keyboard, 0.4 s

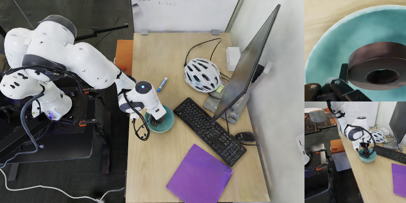R 36 1047 424, 20 98 -2, 16 -1 99, 76. Camera 1104, 0 89 45, 100 0 0

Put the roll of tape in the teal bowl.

> f13 s1 x40
